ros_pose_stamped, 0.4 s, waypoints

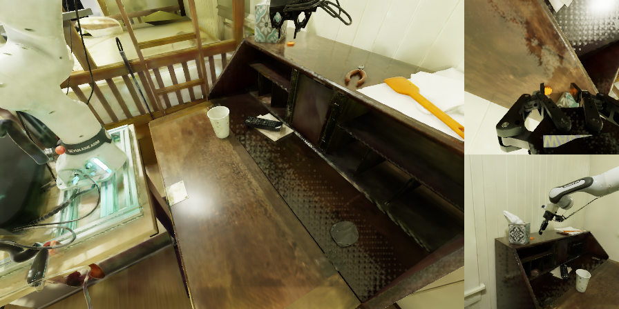R 780 21 307, 24 32 -92, -75 66 4, 53. Camera 238 -633 526, 25 65 -72, 89 -45 -8
pose: {position: {x: 0.7804, y: 0.0209, z: 0.3071}, orientation: {x: -0.401, y: 0.893, z: 0.100, w: 0.179}}
gripper: {position: 0.0527}

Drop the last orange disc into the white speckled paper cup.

pose: {position: {x: 0.8231, y: 0.0383, z: 0.3139}, orientation: {x: -0.467, y: 0.851, z: 0.117, w: 0.211}}
gripper: {position: 0.0525}
